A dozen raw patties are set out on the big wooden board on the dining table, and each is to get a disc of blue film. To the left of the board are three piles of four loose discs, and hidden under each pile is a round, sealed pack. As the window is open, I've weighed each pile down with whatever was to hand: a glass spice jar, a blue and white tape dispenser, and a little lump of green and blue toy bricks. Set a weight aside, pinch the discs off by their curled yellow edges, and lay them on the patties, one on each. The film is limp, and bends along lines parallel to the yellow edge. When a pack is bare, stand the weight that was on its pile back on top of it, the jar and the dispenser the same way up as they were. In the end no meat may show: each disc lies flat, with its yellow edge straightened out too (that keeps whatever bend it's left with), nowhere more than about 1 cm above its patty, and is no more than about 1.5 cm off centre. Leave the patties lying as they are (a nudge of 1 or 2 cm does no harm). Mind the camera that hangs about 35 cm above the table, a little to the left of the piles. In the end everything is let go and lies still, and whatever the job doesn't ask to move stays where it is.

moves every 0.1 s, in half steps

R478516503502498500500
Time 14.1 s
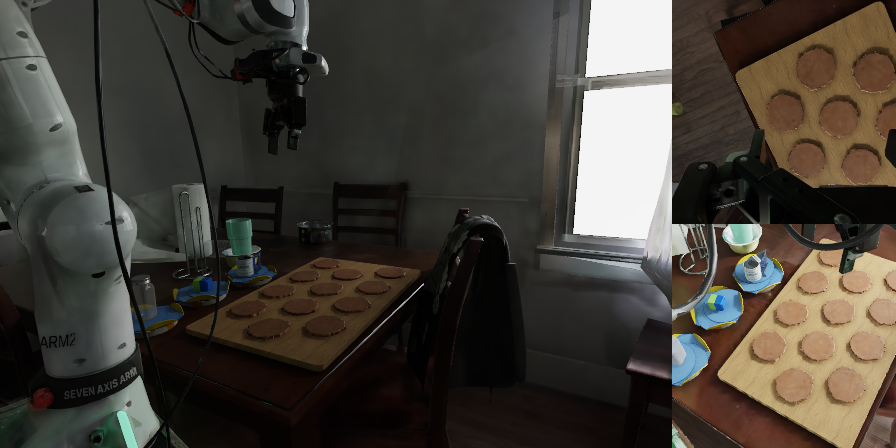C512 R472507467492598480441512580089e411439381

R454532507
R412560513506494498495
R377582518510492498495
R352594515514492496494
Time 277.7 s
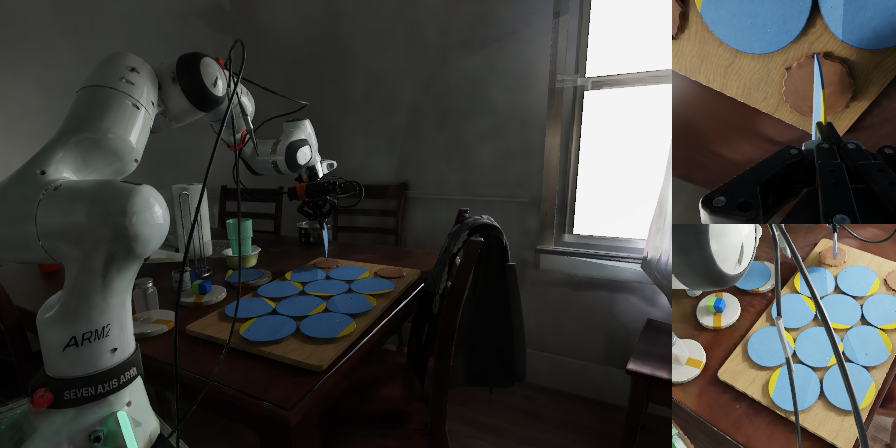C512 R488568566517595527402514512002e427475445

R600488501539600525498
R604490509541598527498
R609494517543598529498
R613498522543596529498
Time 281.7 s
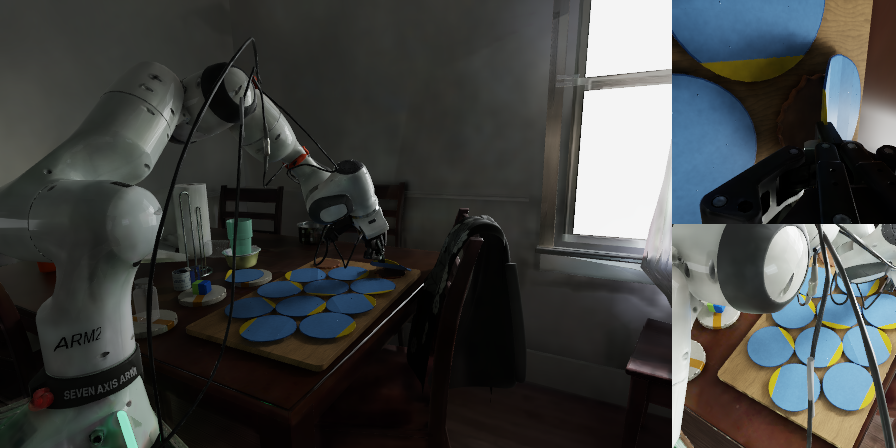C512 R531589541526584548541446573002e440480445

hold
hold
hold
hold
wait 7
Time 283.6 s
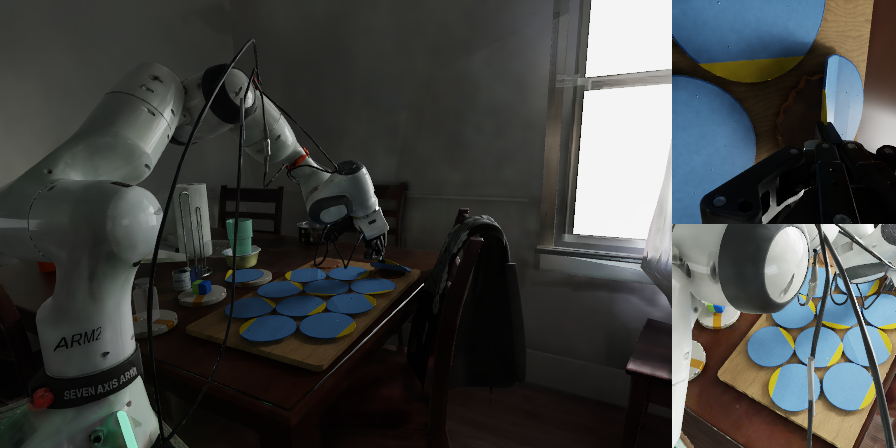C512 R531589542526584548541446574002e440481445

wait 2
R500508498
R500518496
R498516496500500500516
R498512498500500500516
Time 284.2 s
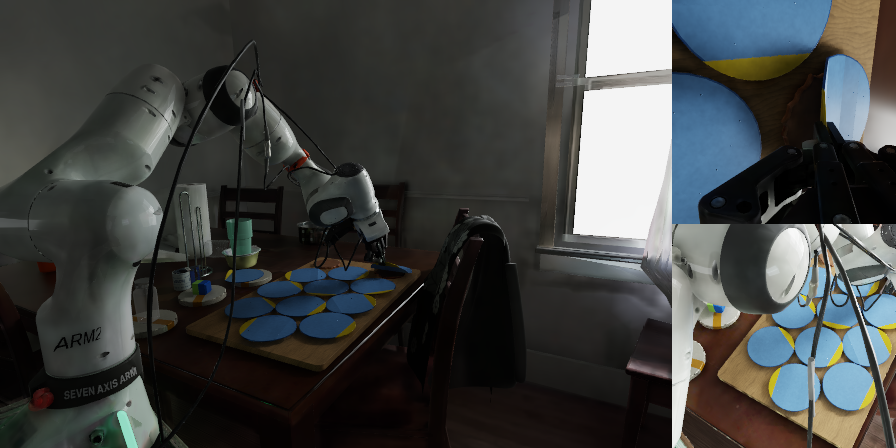C512 R531591541526584547541446574009e440481445

R498506502500498500513
R496500504
R496498504
R496500504
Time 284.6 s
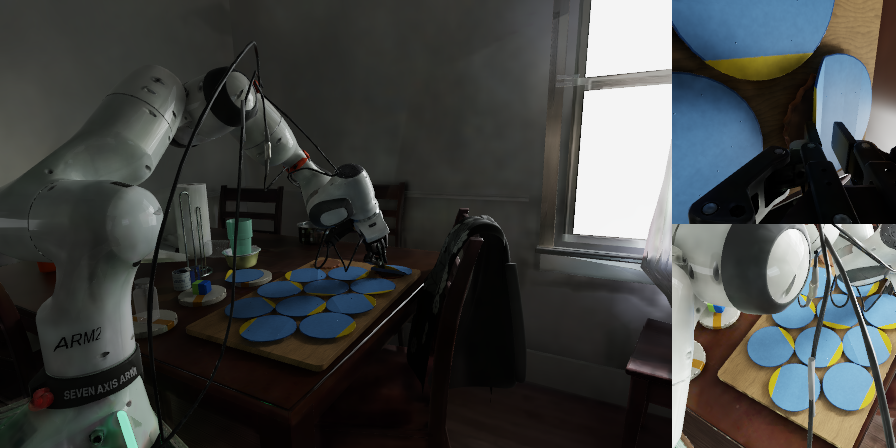C512 R531591541526584547541446574018e441482445

R496500502
hold
hold
hold
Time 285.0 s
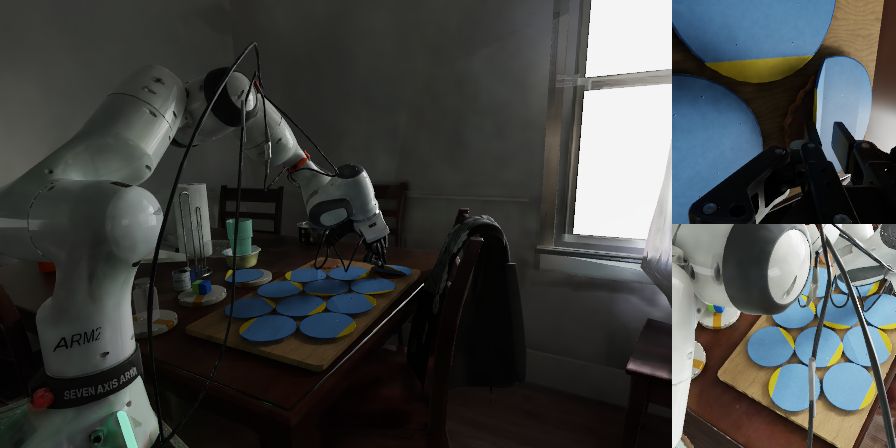C512 R531591541526584547540446574018e441482445

hold
R488476488500498498509
R475454475498498498509
R427440474488480492515
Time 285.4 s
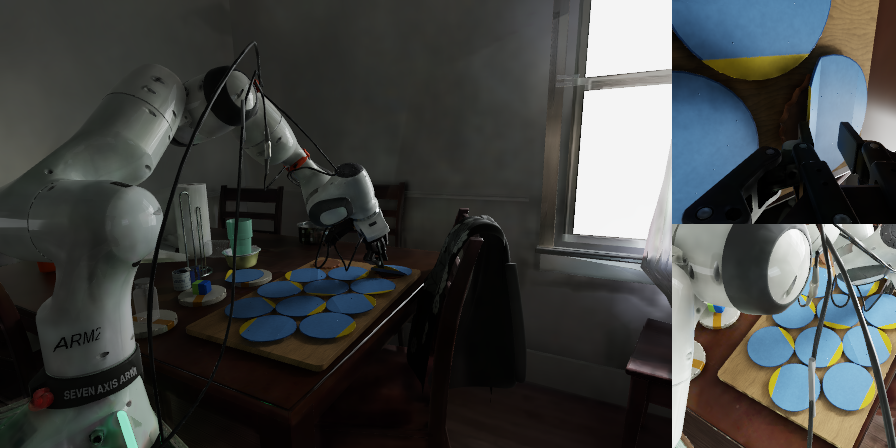C512 R531589541526584548539445574028e439480445

R379434470478462487508
R333450479465442481508
R305472484457430479500
R297490485451424480500
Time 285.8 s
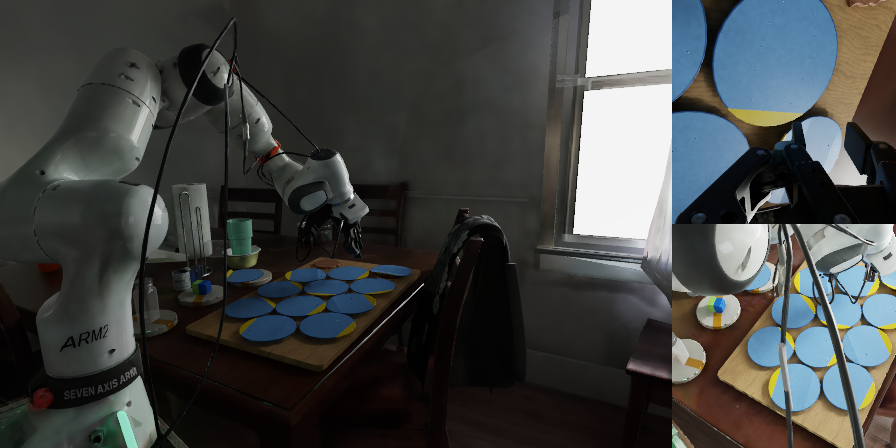C512 R510582545523587544510453588037e429472442

R303500482449420480500
R313502480451418482500
R321500480453418483500
R327498482456416485500
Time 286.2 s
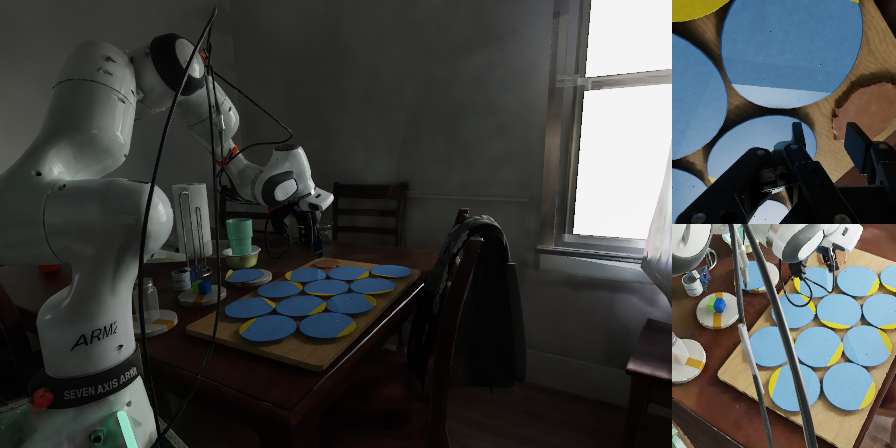C512 R480584549516593533467474591037e417468441

R329494483456416485500
R331494485458414487505
R334492489460414489505
R336492497462412493500
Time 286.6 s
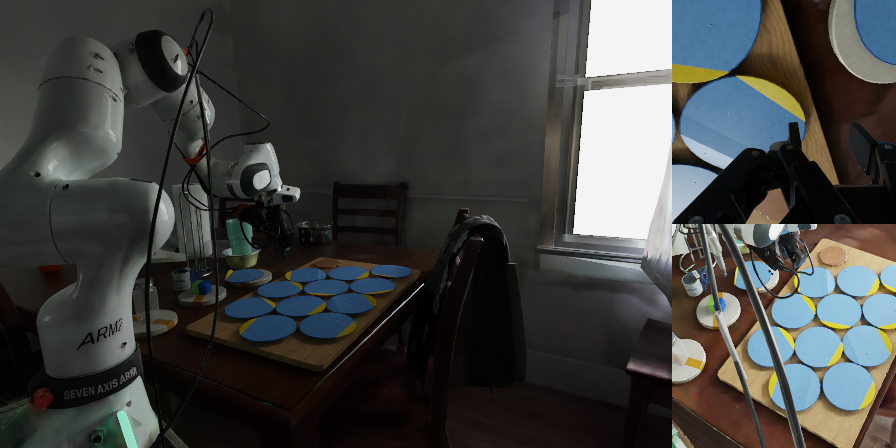C512 R452584551509597521429491570042e410466439

R338492501464412495500
R340492505466410495500
R344494509468410497500
R356516511470416497500
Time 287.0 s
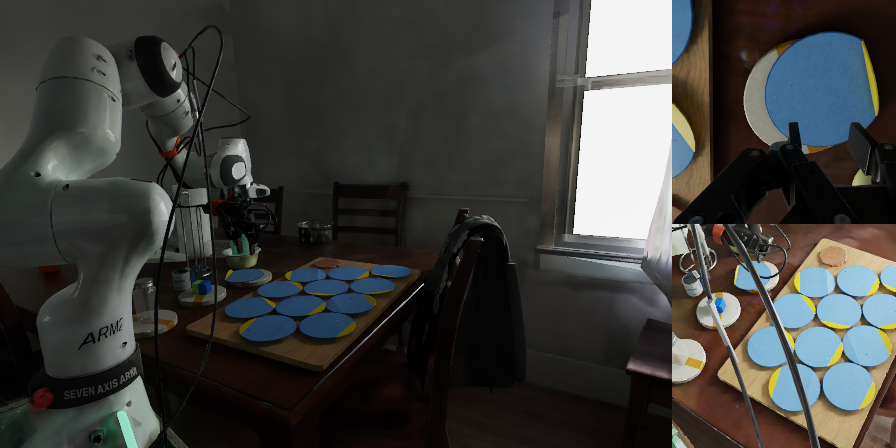C512 R423583553500600510405497531042e406468440

R370540514474422497500
R426576508480448495500
R476602505486470492500
R514600500490488490500
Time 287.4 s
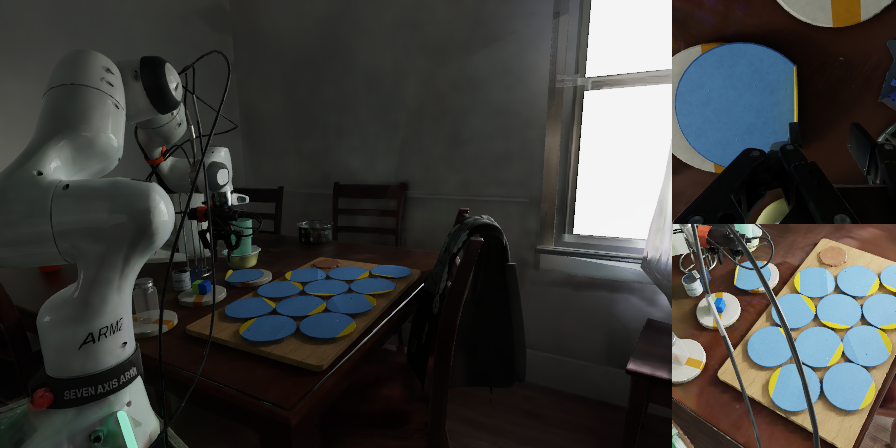C512 R407591554496600502400496504042e403474444

R528584499492494490500
R526550503496498492500
R520524503498500492500
R514506504500500492500
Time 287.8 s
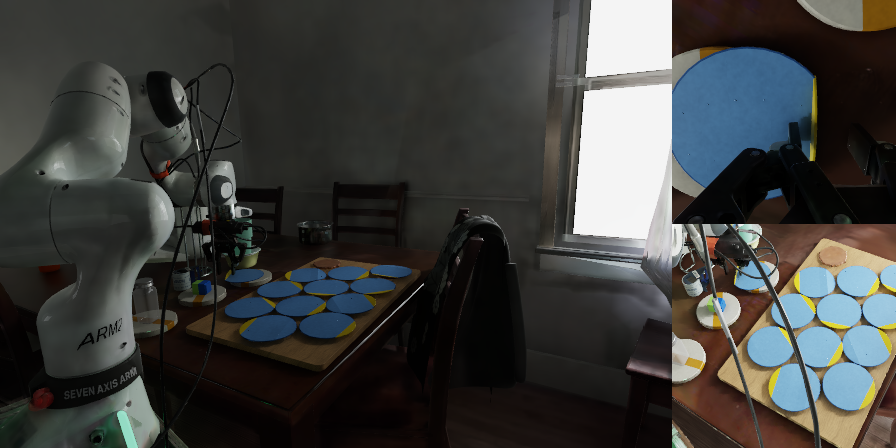C512 R409600554497600500400497503042e403479448

R512502500500500494500
R512502498500500494500
R514504496498500492500
R514504496498500492500
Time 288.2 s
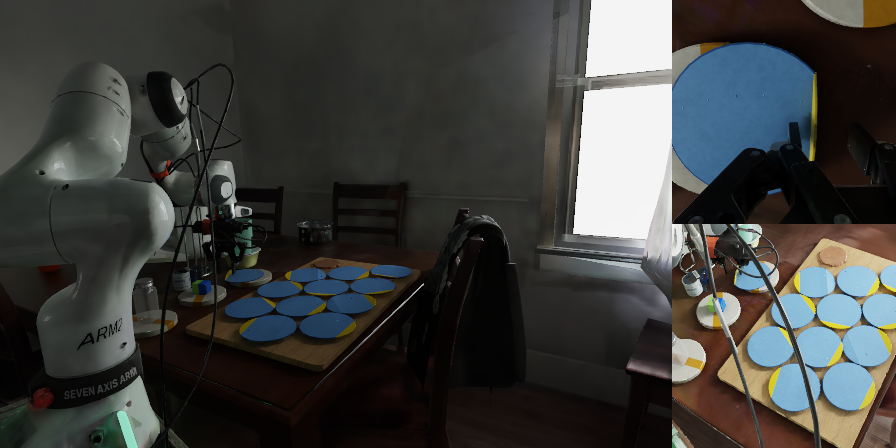C512 R409599555498600500400498502042e403479448

R512504496498502494500
R508504496
R506502498
R504500498
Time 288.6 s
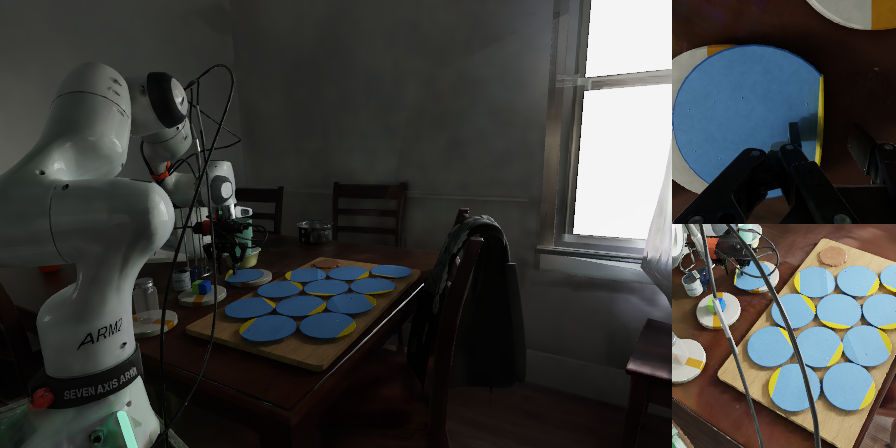C512 R410600554500600500400500502042e403480448

hold
hold
hold
hold
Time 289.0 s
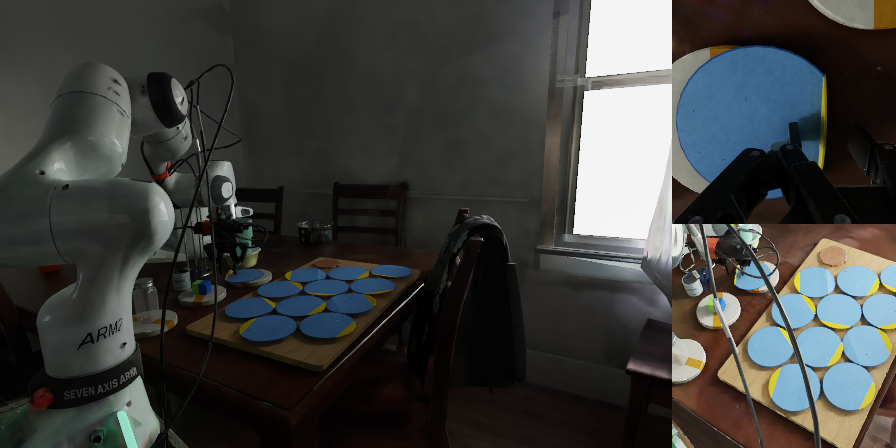C512 R411600554500600500400500503042e403480448

hold
R498498498500498500460
R498498498500498500460
R498498498500500500462
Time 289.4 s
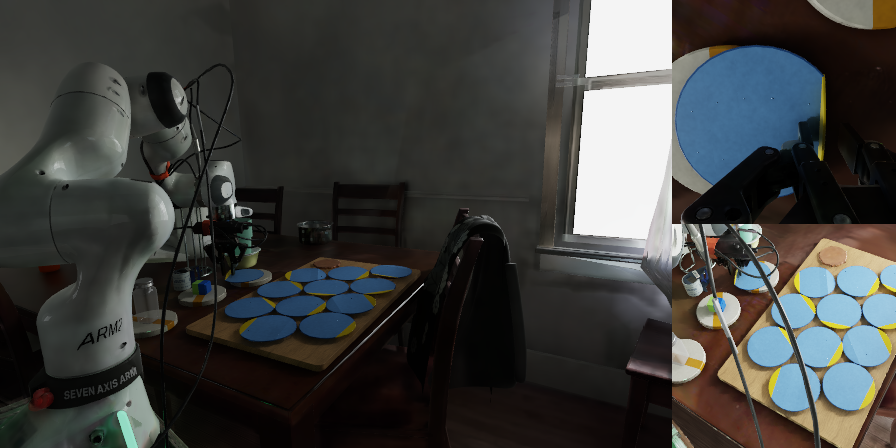C512 R410600554500600500400500503022e403480448

R500500498500500500472
R500500498500500500483
R500500498500500500493
hold
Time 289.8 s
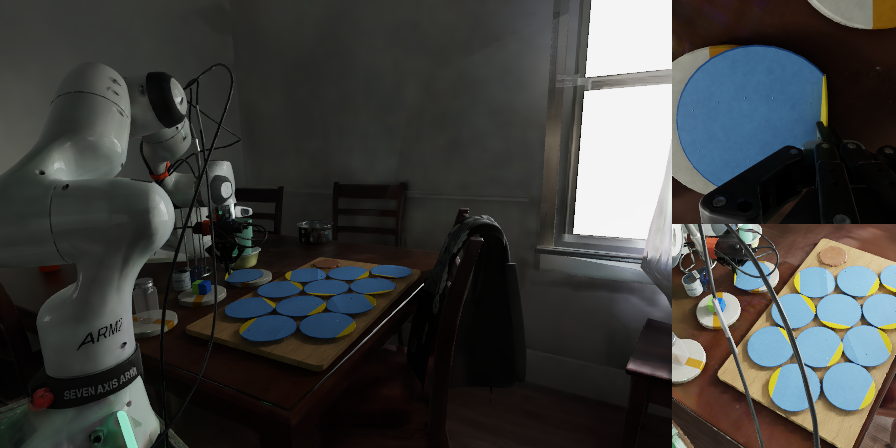C512 R410600555500600500400500503002e403480448

hold
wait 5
R508474498
R514448498
R532402497
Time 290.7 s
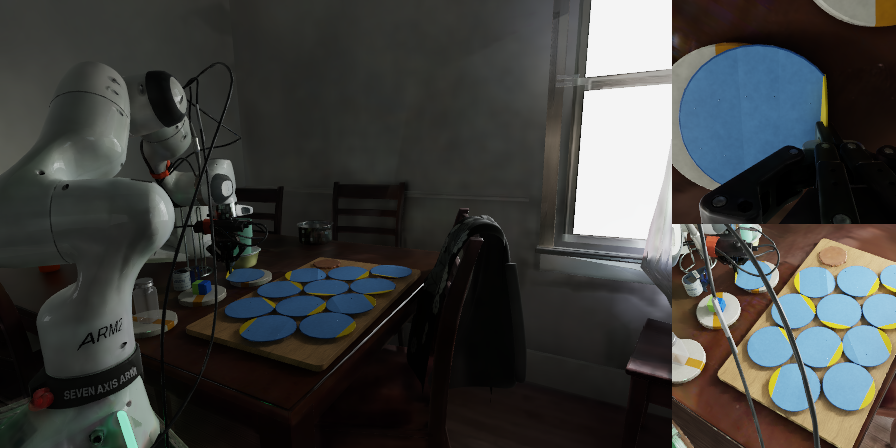C512 R412598555501600500400501503002e404478447

R544362493
R562338494500494502498
R576330496502490502498
R601362521510472498498
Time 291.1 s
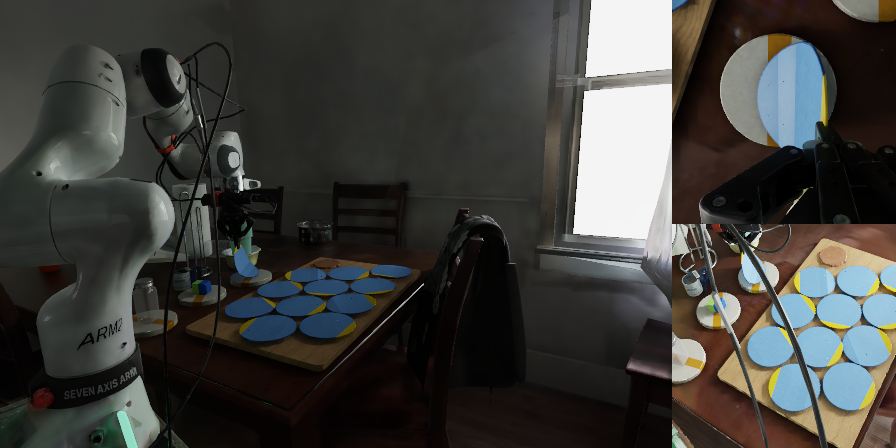C512 R421576556502600502400502502002e407470442

R621398544518454495498
R634448570526436489498
R641482590531426483498
R642502608537420477498
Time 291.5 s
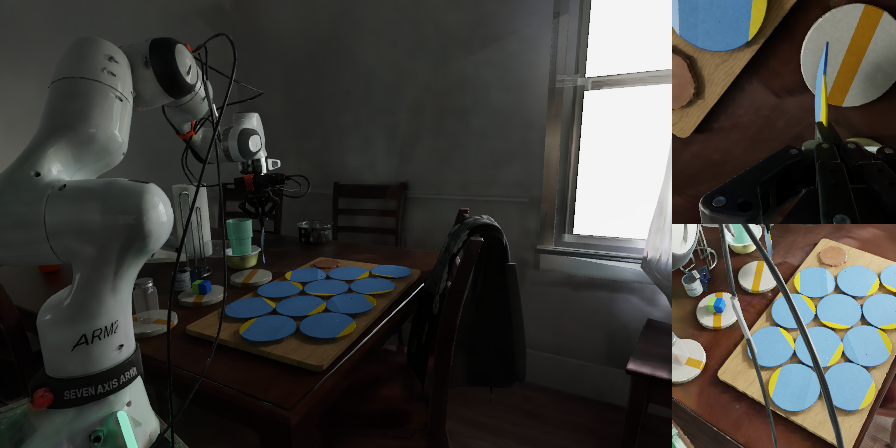C512 R442565564505599515404509475002e414468441

R638510618537416473498
R638512624537416467498
R640508628537418463498
R642506629537420459498
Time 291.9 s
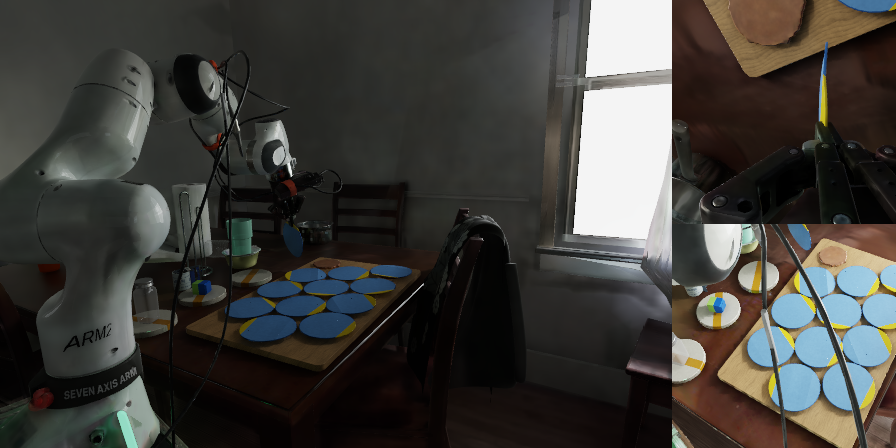C512 R463567578511593535424531442002e424475445

R644504629537422457498
R646502631536424451498
R650500633536428449498
R629510598533440453498
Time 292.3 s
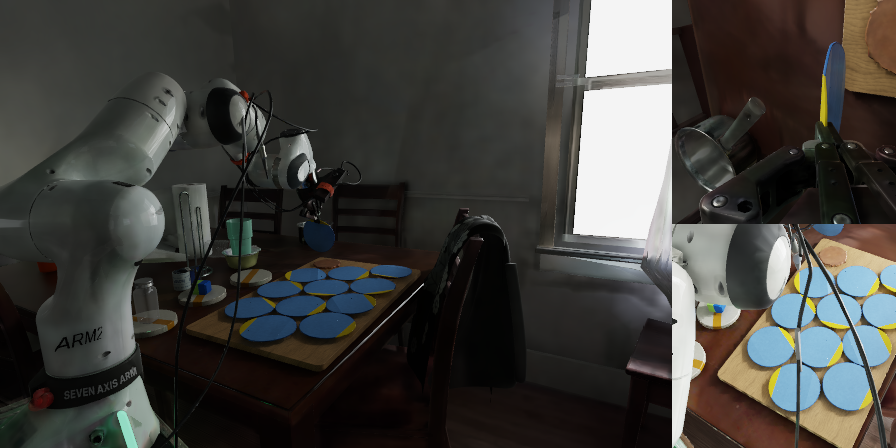C512 R483568592515583553460554426002e435488450

R608518565529450457498
R565524518519468471498
R528524487510480486498
R499520456502490496498
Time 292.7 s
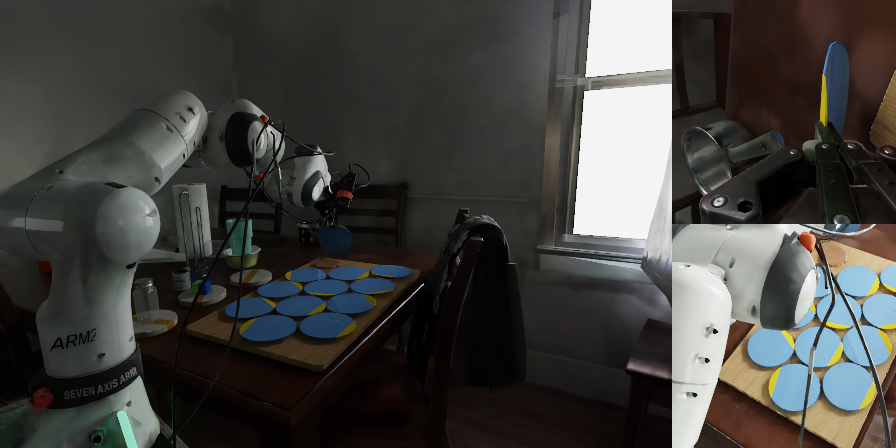C512 R493573595517577561480564426002e442495451

R484518432496494500498
R477520409492496502498
R475520393488496504498
R474522389488496504498
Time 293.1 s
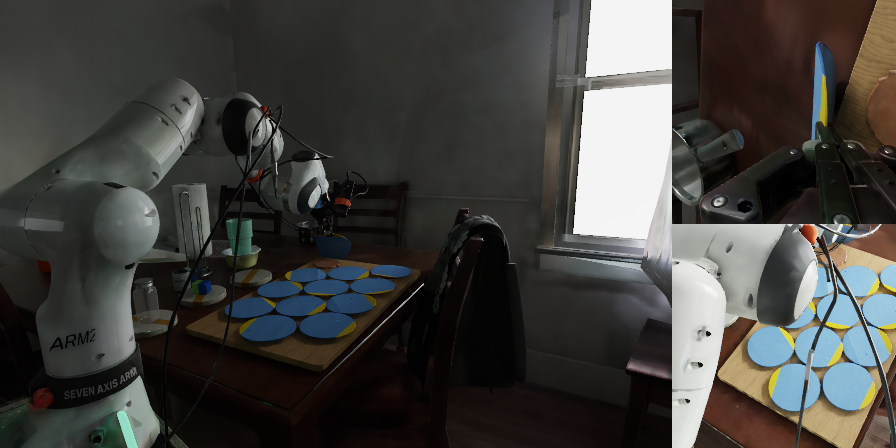C512 R490579586516580558480560423002e442489449

R474526389488496504498
R477530399490496504498
R477532411492498502498
R482528427
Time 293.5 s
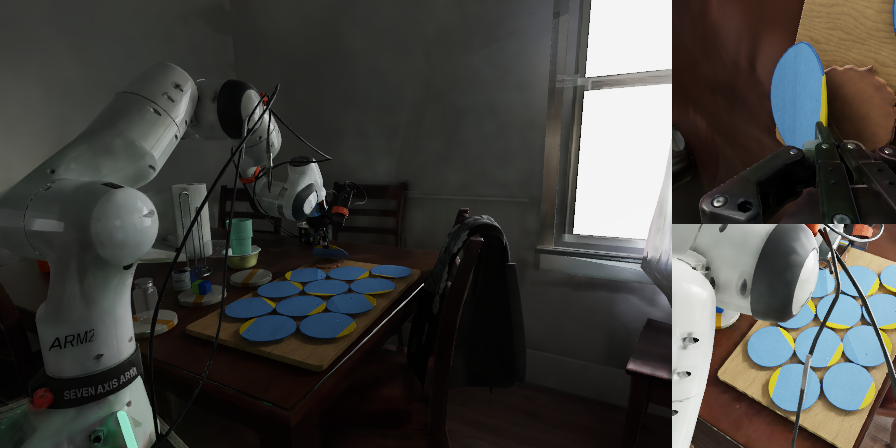C512 R487586573514584553479555419002e442482445

R484522440
R491510456
R495500468
R497490478
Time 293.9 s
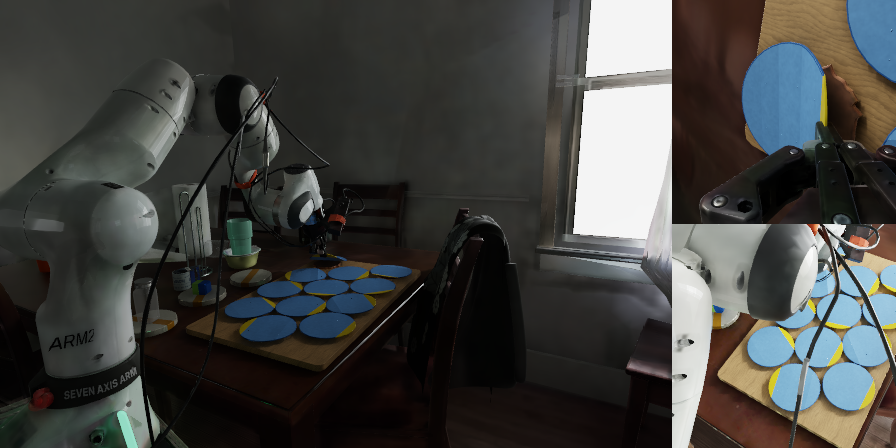C512 R486591568514585551479553418002e442480444

R500484486
R500482490
R502482494
R502482494
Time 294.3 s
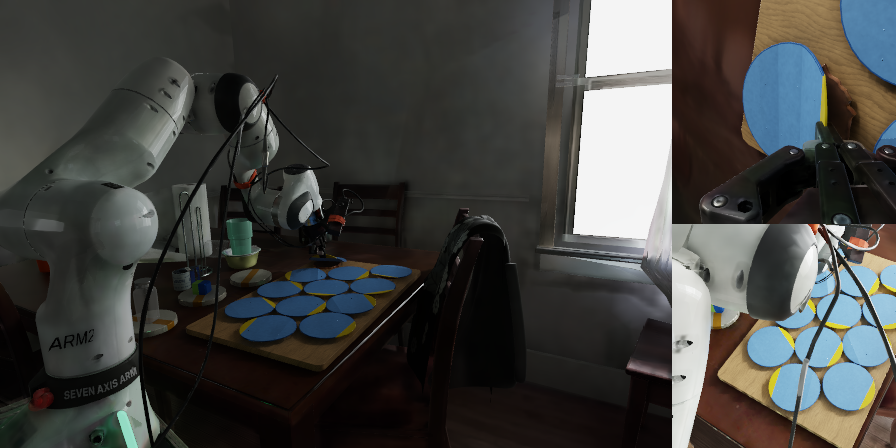C512 R485591567514585551479553418002e442479443

R502482496
R502484494
R502490496
R500494498
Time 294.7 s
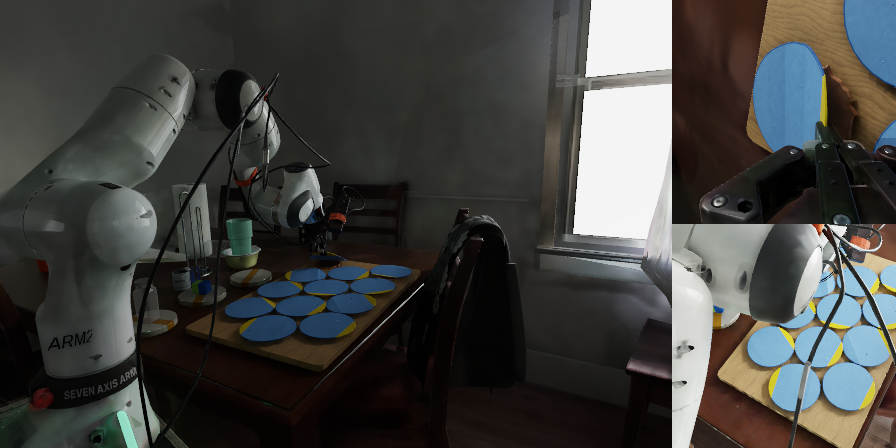C512 R486589566514584553480555419002e443478442

hold
hold
hold
hold
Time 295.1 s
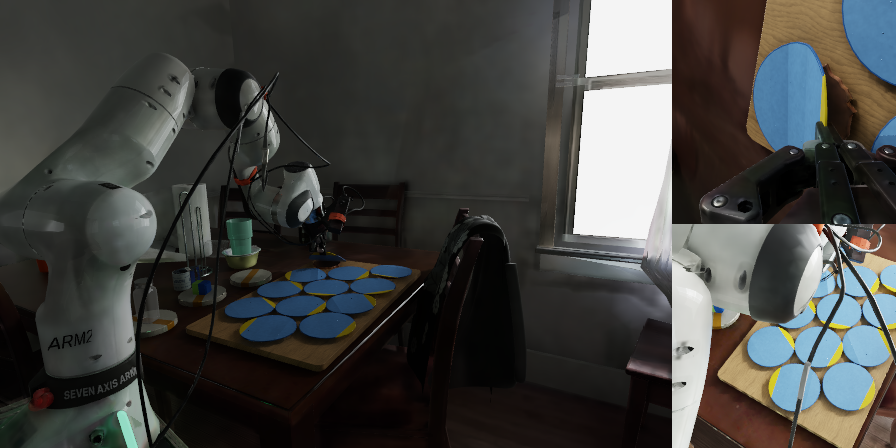C512 R486589566513584553480555419002e443478442

hold
hold
hold
hold
